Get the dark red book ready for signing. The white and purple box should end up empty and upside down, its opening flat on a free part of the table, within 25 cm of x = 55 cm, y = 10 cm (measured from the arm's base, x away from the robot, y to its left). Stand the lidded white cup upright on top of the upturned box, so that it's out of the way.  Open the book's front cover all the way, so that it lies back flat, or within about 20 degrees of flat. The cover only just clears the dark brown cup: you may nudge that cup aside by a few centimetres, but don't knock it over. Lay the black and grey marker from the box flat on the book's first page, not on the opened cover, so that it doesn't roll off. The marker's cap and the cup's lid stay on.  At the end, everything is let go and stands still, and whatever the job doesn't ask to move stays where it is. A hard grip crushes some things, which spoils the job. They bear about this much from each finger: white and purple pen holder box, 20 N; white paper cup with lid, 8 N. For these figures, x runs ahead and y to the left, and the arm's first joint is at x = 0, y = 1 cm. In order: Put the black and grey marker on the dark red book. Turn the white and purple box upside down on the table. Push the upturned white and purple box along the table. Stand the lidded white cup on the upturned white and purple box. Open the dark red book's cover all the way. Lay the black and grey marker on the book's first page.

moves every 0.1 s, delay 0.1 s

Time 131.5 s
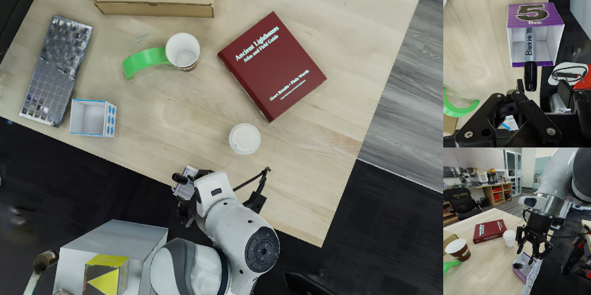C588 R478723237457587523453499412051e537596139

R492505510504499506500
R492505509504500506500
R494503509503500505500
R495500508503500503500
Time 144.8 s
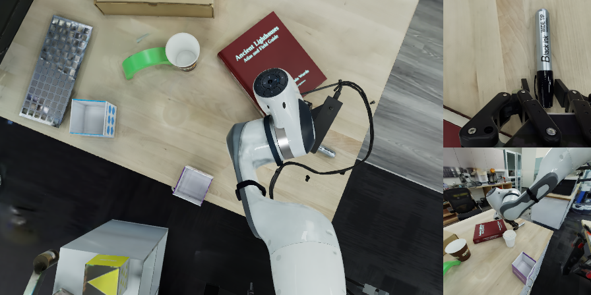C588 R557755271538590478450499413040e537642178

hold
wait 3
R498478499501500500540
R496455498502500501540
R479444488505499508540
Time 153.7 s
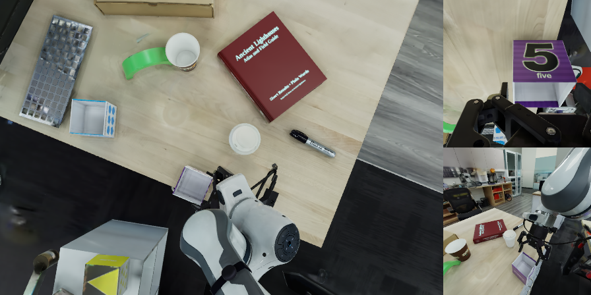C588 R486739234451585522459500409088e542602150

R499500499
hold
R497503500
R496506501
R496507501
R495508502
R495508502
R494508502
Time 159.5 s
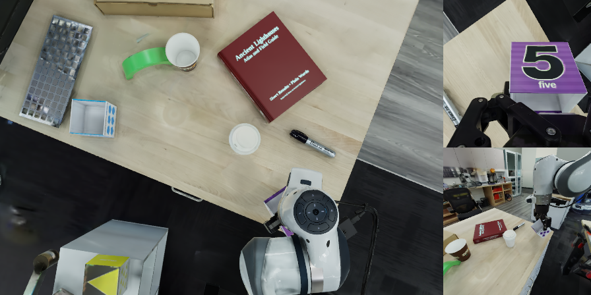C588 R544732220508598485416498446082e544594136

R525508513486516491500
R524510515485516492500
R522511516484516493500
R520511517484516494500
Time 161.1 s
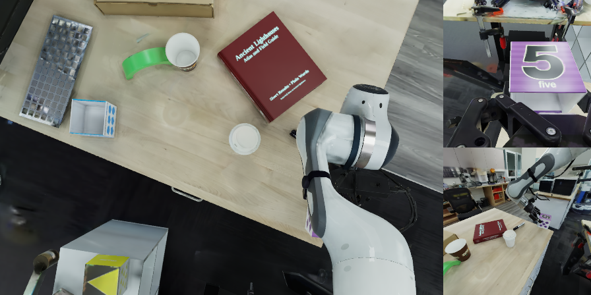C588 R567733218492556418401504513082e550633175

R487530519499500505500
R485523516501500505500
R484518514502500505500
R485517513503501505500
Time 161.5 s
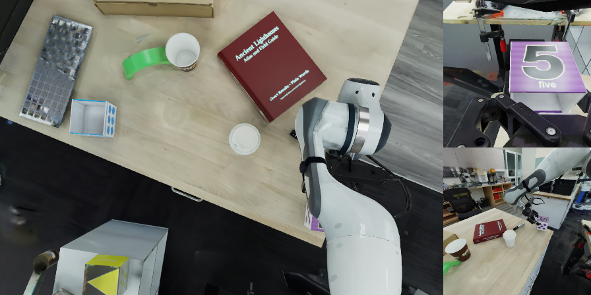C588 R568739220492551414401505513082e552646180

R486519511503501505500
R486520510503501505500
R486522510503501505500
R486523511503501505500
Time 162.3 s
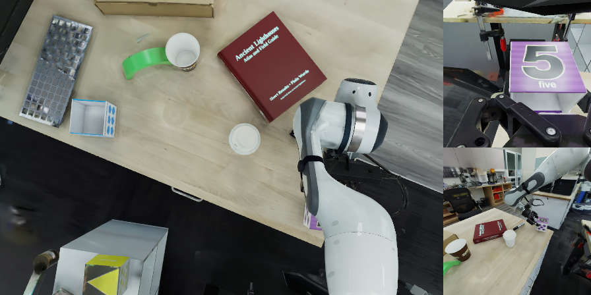C588 R568741220492550414401505512082e553648180

R486516511504501506500
R486516511504501506500
R489514509503501504500
R494511506502500503500
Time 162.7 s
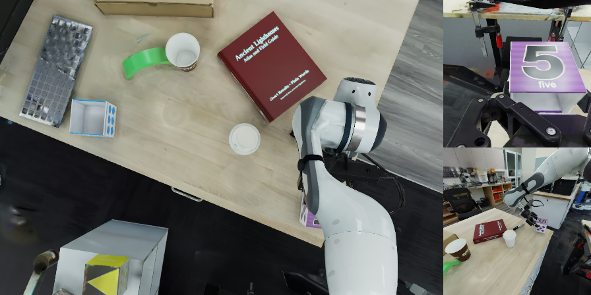C588 R565743221489552415401502514082e553649181

R497506504
R499502502
hold
R501497500
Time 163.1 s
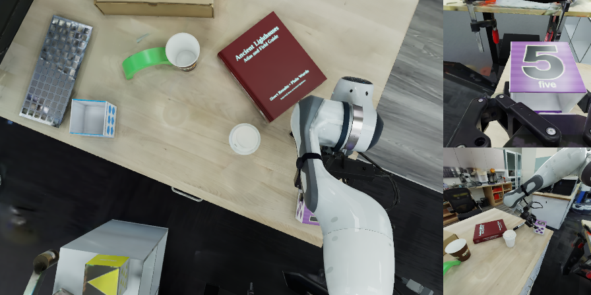C588 R564746223488553416401500514082e553652181

R501497499
R501498498
R500498498
R500498498
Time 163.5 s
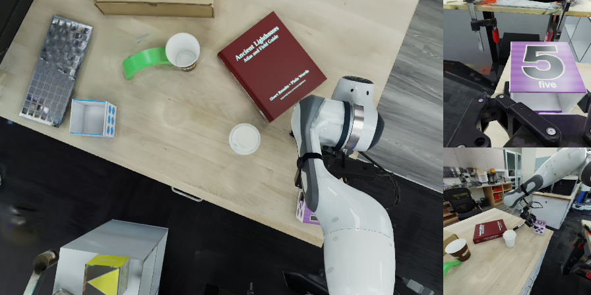C588 R564746223488553416401500514082e553652181

R500498498
R500498498
R500498498
R500498498
R500498498
R500498498
R500498498
R500499498
hold
R500499499500500500506
R500499499500500500506
R500499499500500500506
hold
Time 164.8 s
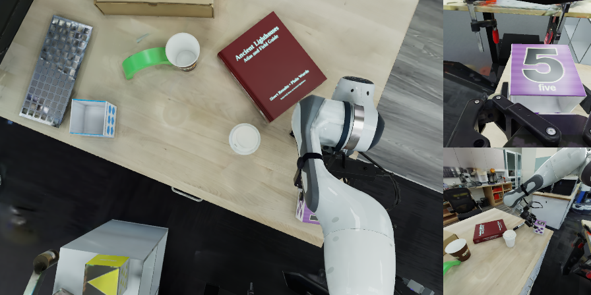C588 R564745223488553416401500514087e553651181

hold
hold
hold
hold
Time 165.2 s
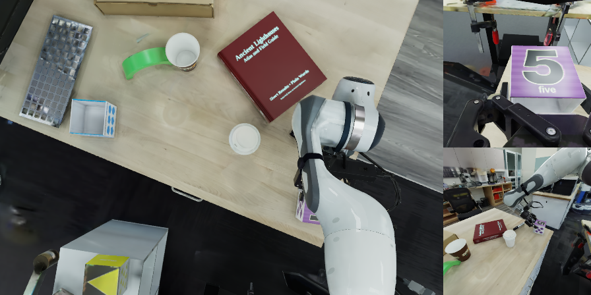C588 R564745223488553416401500514088e553650181

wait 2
R500500502508500498500
R500499504516500497500
R500495501522500496500
R499488495525500496500
R498485488526500496500
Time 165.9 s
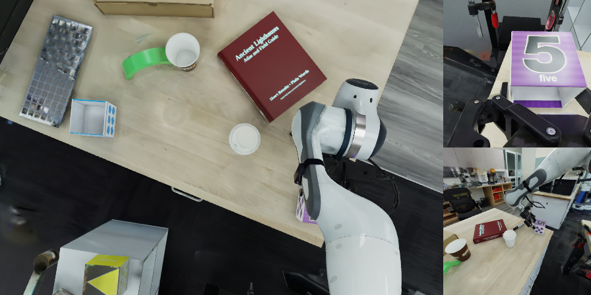C588 R565747226490566425401500514088e551641178

R497486483526500496500
R497490480526500496500
R497493480526500496500
R498494481526499496500
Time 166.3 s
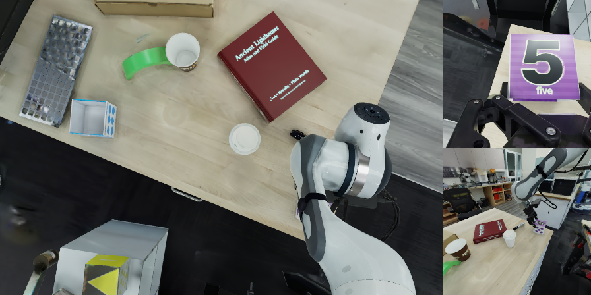C588 R564745225493584446401500514088e548618166

R499494484526499496500
R500493486527499496500
R500492489527500496500
R501492490527500496500
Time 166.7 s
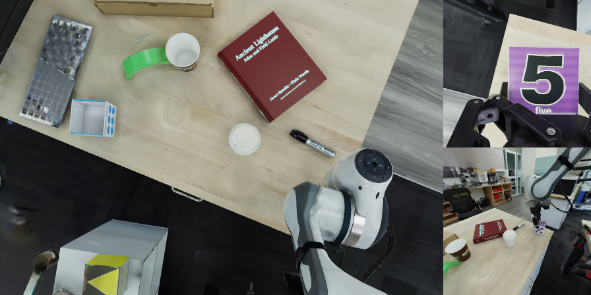C588 R563746222496596471401500514088e546604153

R500492491527500496500
R500493493527500496500
R499494494527500497500
R498495496527500497500
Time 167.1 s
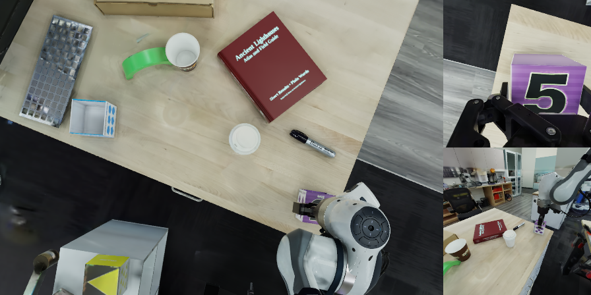C588 R564746219501600498401501514088e547597142

R497496497527500497500
R499495500519500498500
R502494502511500499500
R505492507505500500500
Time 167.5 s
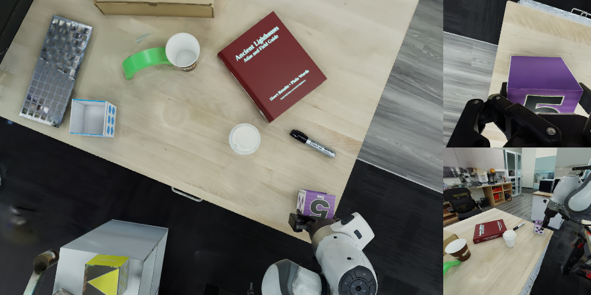C588 R562747216504597523401501513088e548595139

R504490511503501501500
R502491511
R500492511
R499493510
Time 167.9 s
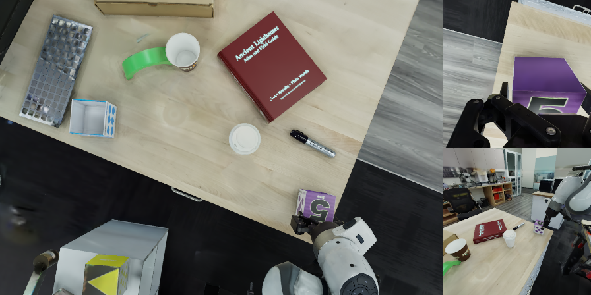C588 R563746216504597524401501513088e549594138

R500496508
R500499505
R500501502
R500502500
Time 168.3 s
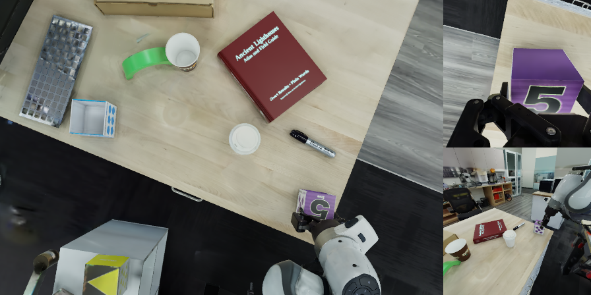C588 R563744219504596526401500514088e549594138

R500503500
R500502500
R500502500
R500502500
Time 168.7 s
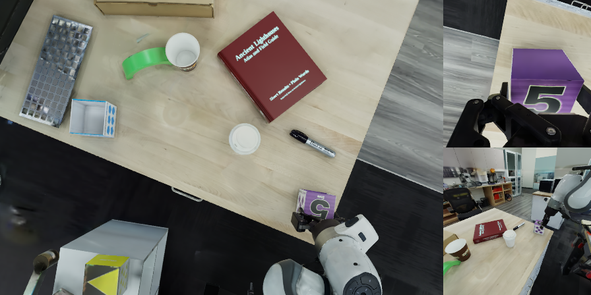C588 R563744218503597526401500514088e549594138

R500502500
hold
hold
hold
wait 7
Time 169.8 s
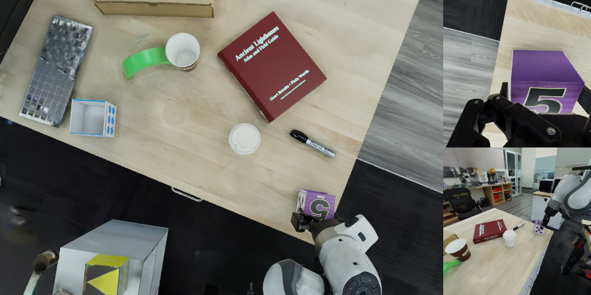C588 R563745218503597525401500514088e549594138

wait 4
R500500500500500500494
R500500500500500500494
R500500500500500500494
hold
hold
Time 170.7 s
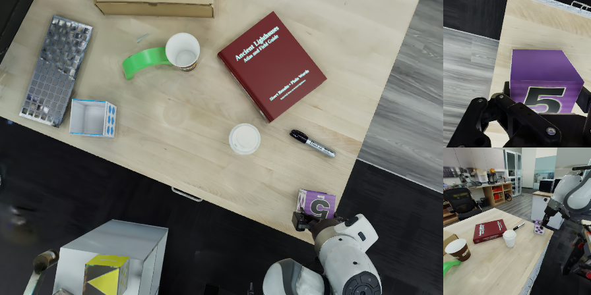C588 R563745218503597525401500514082e549594138

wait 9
R499485501495500500500
R498470502491500501500
R496466503484502503500e495487471
R493464503480505504500
R492469502480510505500
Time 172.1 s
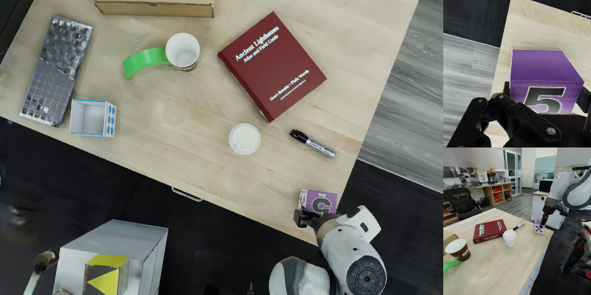C588 R563741219503599515401501513082e547593136

R495477501480514505500
R498486500481517504500
R501491501481519503500
R503495503482520503500
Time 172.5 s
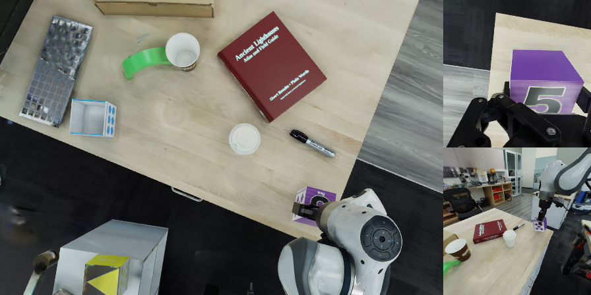C588 R560733220495600493404497528082e547593135

R503498504482521504500
R504499505483521505500
R505499505483521506500
R506499505483522507500
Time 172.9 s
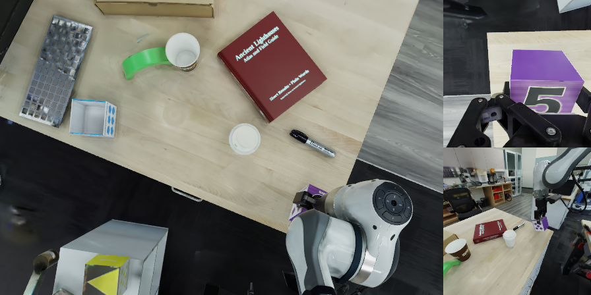C588 R558732220488597480410497543082e546595140

R506498504483522508500
R507498504483522509500
R507499504484522509500
R508499504484521510500
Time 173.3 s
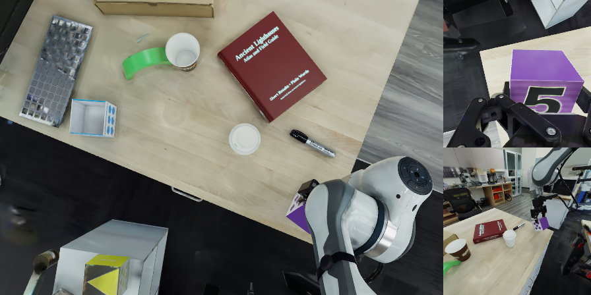C588 R558732221473591469421497561082e547600148

R507499503485521511500
R507500502485521511500
R507500502486521512500
R507500501486521513500
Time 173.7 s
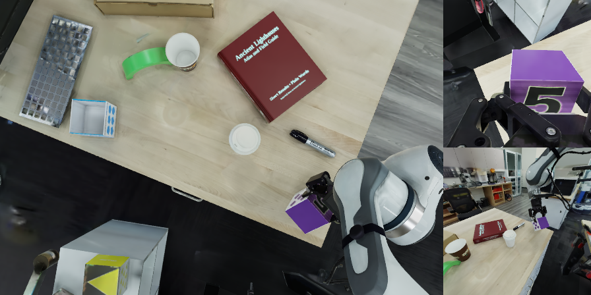C588 R558732222455582465434496575082e551606155

R507500501487521513500
R507500500487521514500
R507501500488521514500
R506501499488521515500
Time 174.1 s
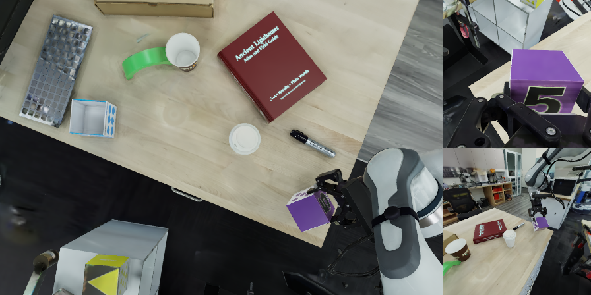C588 R559733223437571468451496587082e556611160

R506501499489521516500
R505501498490520517500
R505502497490520517500
R506503497491518519500
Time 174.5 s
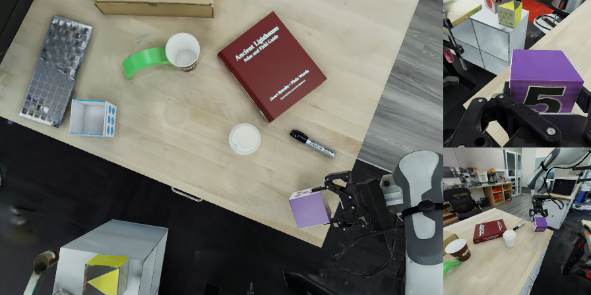C588 R560735223421557478470496595082e563616164

R505504497491516520500
R506505497491512523500
R506507498492508524500
R506509499494504518500
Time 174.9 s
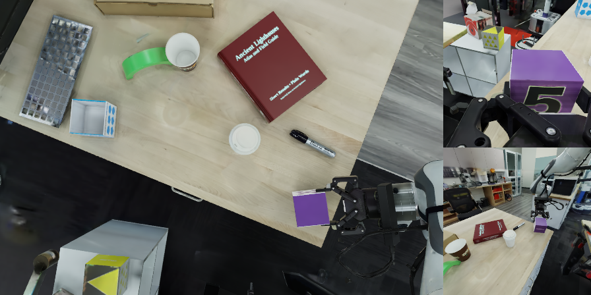C588 R560736222408538488486497599082e571623166

R506510500496502511500
R504509500497500505500
R501505500497499503500
R500501499497499502500
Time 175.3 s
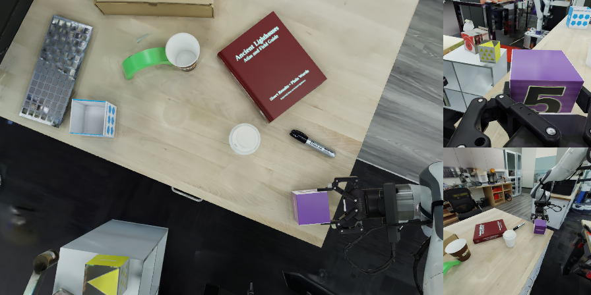C588 R562741222404527491490498599082e577632169

R501501498e507504499
R503502497
R504503496
R505505496
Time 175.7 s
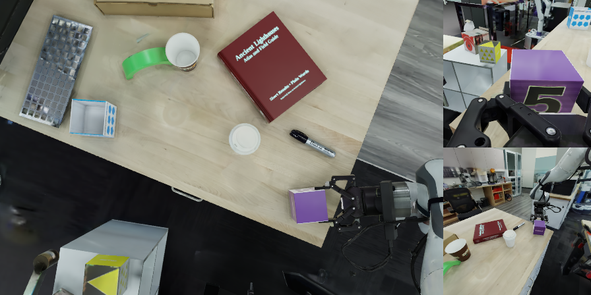C588 R561742223404526490489498599082e577634170

R505506495
R505505496
R504503496
R504501496
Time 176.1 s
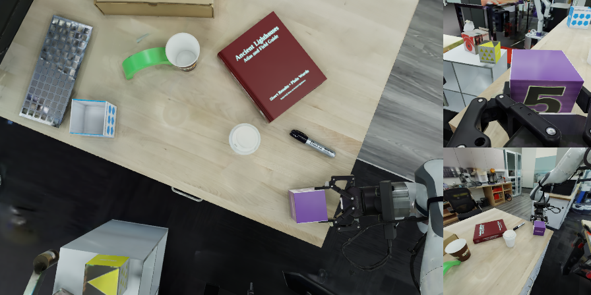C588 R561744223404526490489498599082e578635170

R504500496
R505499496
R505499496
R504499496
R503499496
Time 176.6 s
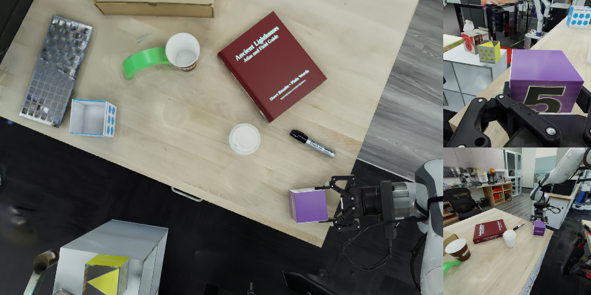C588 R561744223404526491490498599082e579635170

R501499496
R500499497
R499499498
hold
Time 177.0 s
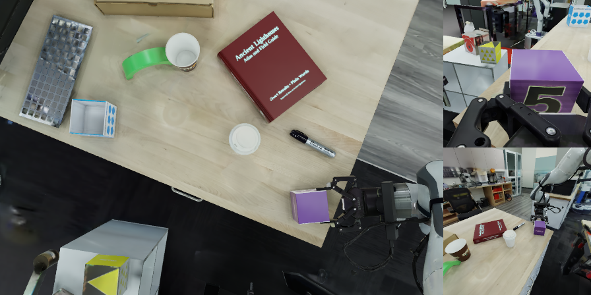C588 R562744222404525490490500599082e579635170

hold
hold
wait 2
R500499499501500500507
R500499499501500500507
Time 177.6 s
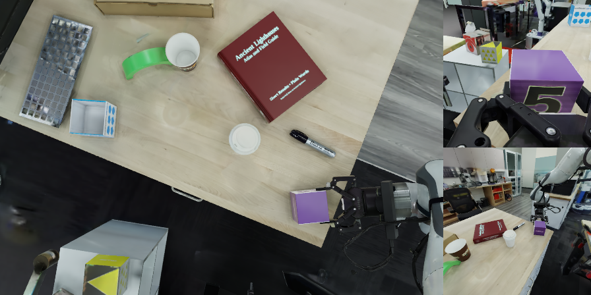C588 R562744222404526489489501599082e579635170

R500499499501500500507
hold
hold
hold
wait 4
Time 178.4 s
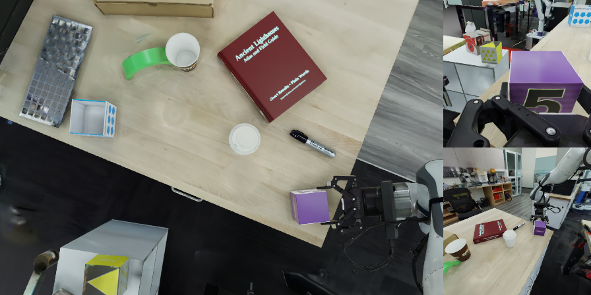C588 R562744222404525489489500599088e579635170

R508497499
R515495498
R525492500
R534490502
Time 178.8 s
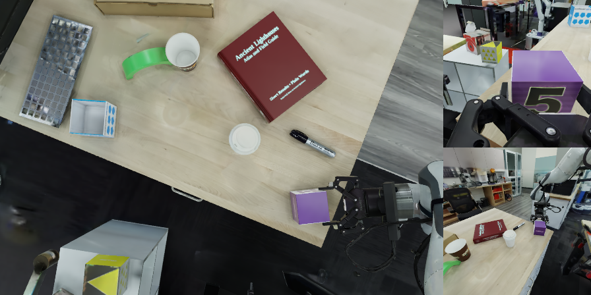C588 R565743222404526490489500599088e580635170

R537481510500501499500
R537474516499503499500
R511467526498507497500
R483462534497511496500
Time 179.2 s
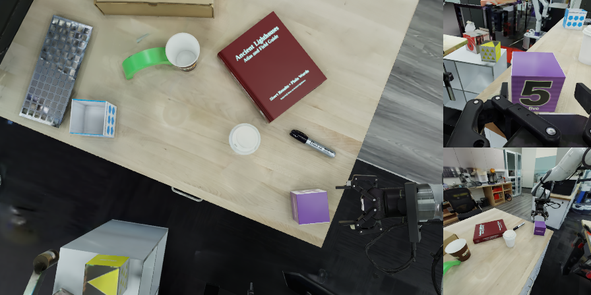C588 R574737224404527492491498600088e582634168

R463468538497513496500
R452477538497514495500
R448487534497514495500
R460495523497512496500
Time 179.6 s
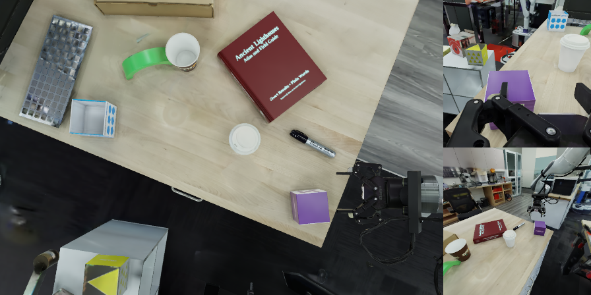C588 R567728234405530500500499600088e578626166

R464499522497513497500
R466501525497515497500
R464501530498516497500
R469500524498513498500
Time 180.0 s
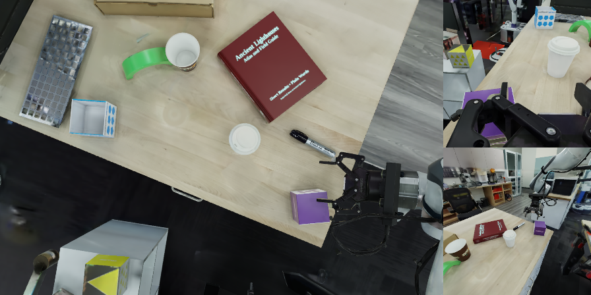C588 R556728241407534509509499600088e571620165

R467502524497513498500
R466505526497514497500
R463508530497515497500
R470507523497512497500
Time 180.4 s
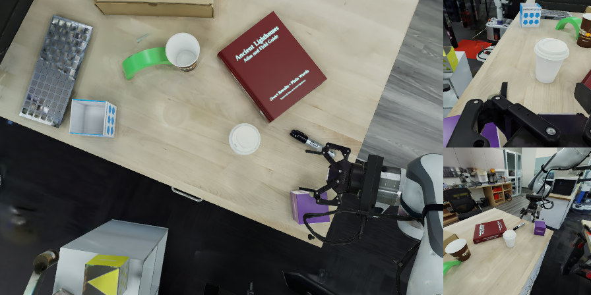C588 R547729249409537518519499598088e566617164

R471514521497512498500
R473520522497512498500
R474525523497513498500
R478524519497511498500e494506506
